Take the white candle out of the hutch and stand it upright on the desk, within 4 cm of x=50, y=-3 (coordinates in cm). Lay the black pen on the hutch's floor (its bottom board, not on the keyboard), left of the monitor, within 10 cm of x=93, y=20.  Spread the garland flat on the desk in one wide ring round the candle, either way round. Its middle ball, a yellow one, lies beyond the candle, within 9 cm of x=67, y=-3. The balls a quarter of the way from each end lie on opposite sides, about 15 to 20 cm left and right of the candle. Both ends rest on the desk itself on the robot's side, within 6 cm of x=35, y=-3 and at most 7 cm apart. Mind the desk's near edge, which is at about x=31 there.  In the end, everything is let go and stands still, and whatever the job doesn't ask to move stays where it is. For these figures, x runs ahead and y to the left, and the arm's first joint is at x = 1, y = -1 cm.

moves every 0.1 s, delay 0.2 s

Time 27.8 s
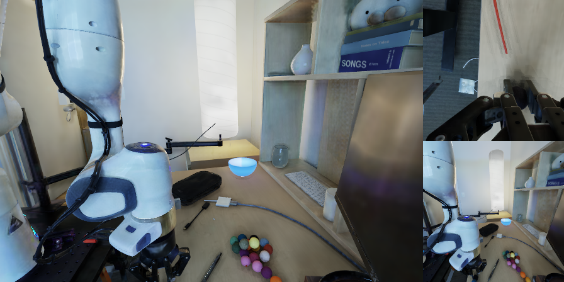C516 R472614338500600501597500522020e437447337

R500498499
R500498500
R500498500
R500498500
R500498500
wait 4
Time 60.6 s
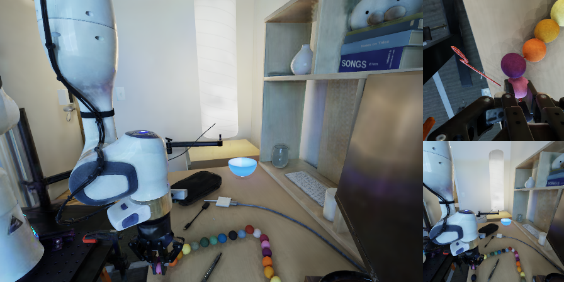C516 R468610347499600500599501490018e432443341

R509511495
R508509496
R508507496
R507506497
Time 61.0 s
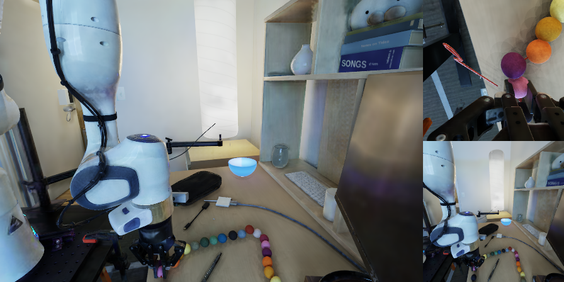C516 R468612346499600500600501490018e434445341

R506505497
R504504498
R502502499
hold
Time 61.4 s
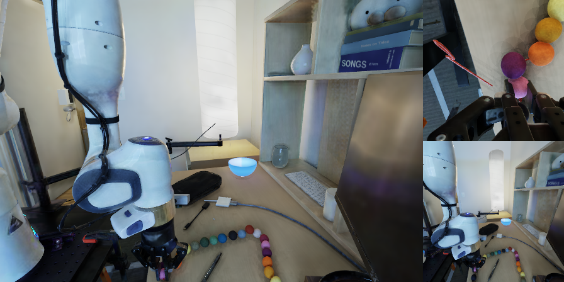C516 R470613345500600500600500492018e436446341

hold
hold
hold
hold
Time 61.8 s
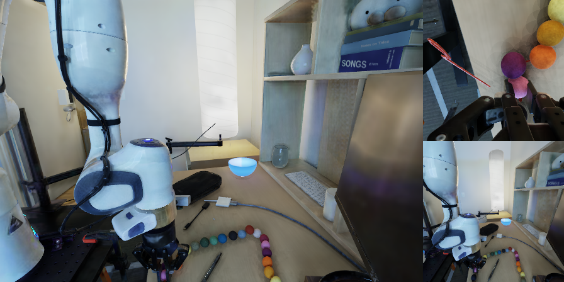C516 R471614345500600500600500492018e437447341

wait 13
R498500500
R498500500
hold
hold
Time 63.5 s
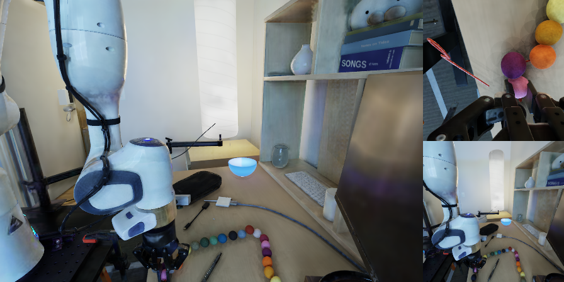C516 R471614345500600500600500492018e436446341

hold
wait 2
R500500500500501500527
R500500500500501500527
R500500500500501500526
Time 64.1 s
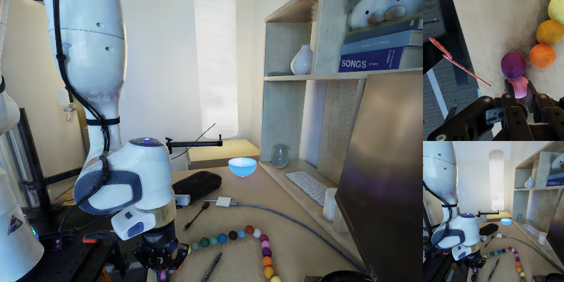C516 R470614345500600500600500492018e436446341

R500500500500501500519
R500500500500501500510
hold
hold
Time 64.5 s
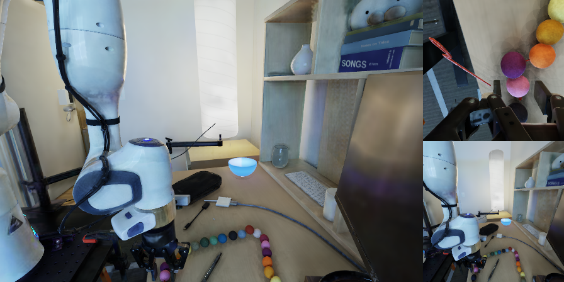C516 R470614345500600500600500492044e436446340

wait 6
R500484501
R500469501
R501446500500497500500
R501427497499494500500
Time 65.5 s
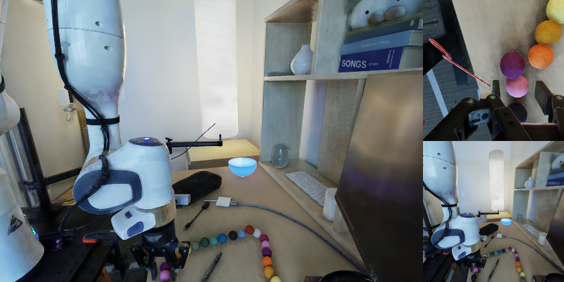C516 R471612345500600501600500492045e434445340

R504421494499485500505
R504422491498478500505
R504434493498472500507
R504445496499470500500
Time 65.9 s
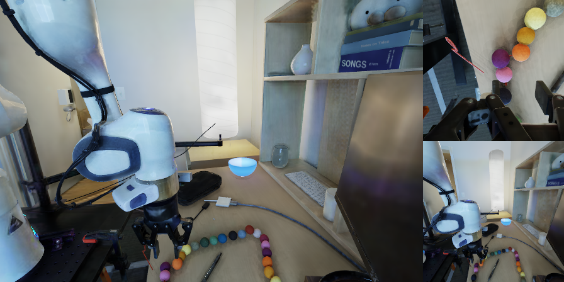C516 R474595346501600502600500497048e417435336

R505456499499469501506
R507463501500469501500
R510467503500469501507
R514468505501469502500
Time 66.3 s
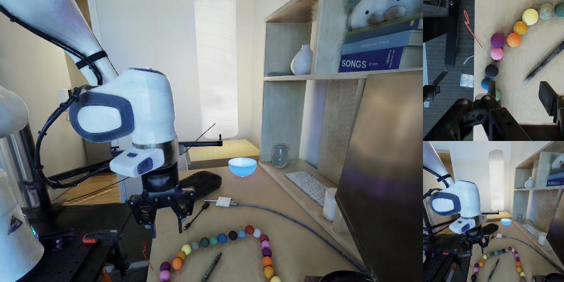C516 R476579344501600500597499524055e397429340

R516468505501470502507
R517468505502470502500
R517469505502469502506
R517469505502469502500
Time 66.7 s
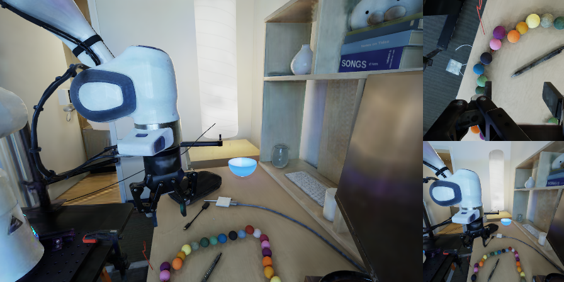C516 R478570344501600499586500551063e389428341

R517469506502469502507
R517468506502469502500
R517468505502469502507
R517468505502469502500
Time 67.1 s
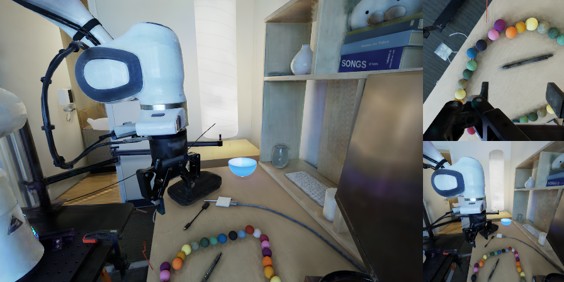C516 R482562344501600499568500573070e385428340

R518468504502469502506
R518468504501469502500
R518468504501469502506
R518469503501469502500
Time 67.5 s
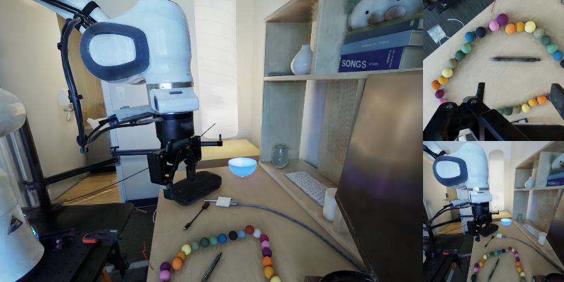C516 R486553345501600500544500590077e382428339

R518469502501469502507
R518469501500469502500
R516474501500474502505
R514478500500478502500
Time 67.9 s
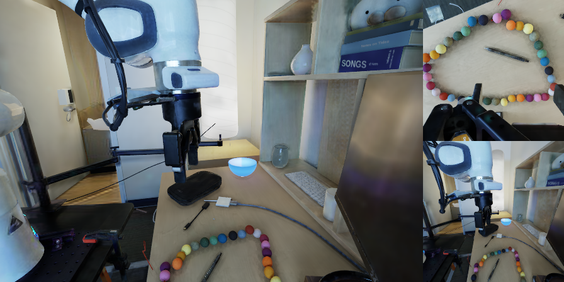C516 R490544346501600500517500599084e381428339

R510486500500485502500
R508492499499490502500
R506496499499493502500
R505497499499495501500
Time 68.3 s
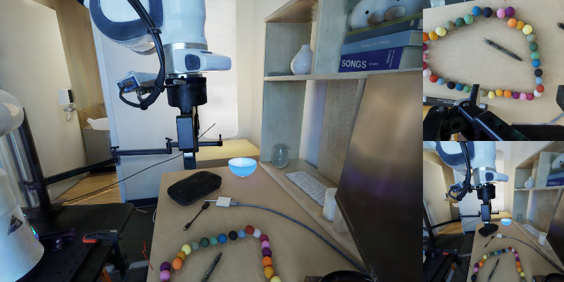C516 R492539346501600501500499600087e380428338

R506498498499495501500
R506498498499496501500
R505498497499497501500
R505499498
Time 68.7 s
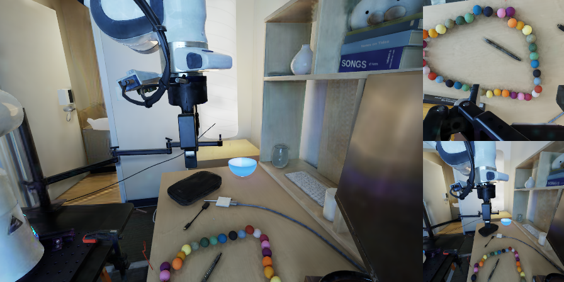C516 R493538347501600501497499600087e380428338

R504501499
R503503500
R502503501
R501502500
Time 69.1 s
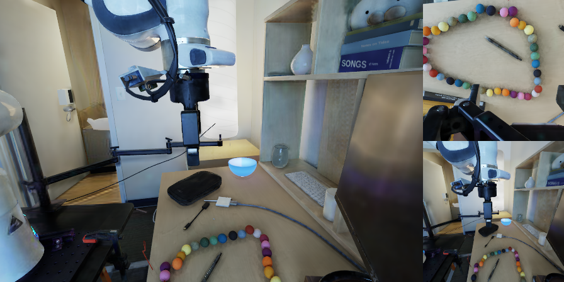C516 R494537346500600500495500600087e381428337

hold
hold
hold
hold
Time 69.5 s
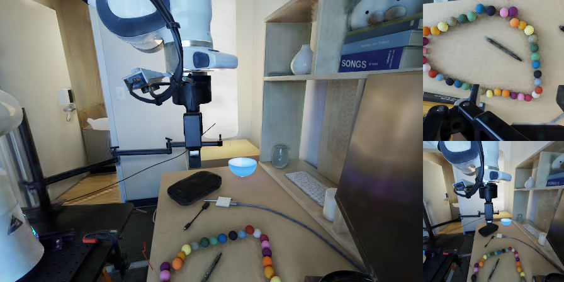C516 R494538346499600500494500600087e383428337

R506510507500501500491
R513521513500502500491
R520532520500503500479
R527540525500504499487
R530543527500505499489
R525533521500504499500
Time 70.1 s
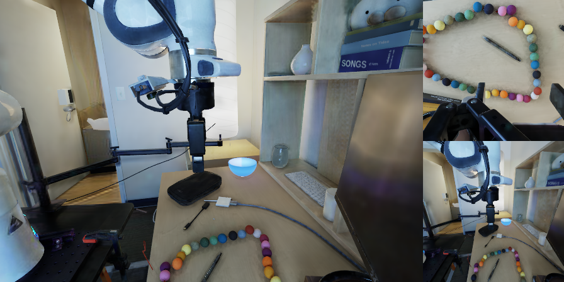C516 R496543349499600500494500600071e387428338

R525532520500505499486
R526532520500505499486
R528535523500505498488
R523529520500505498500
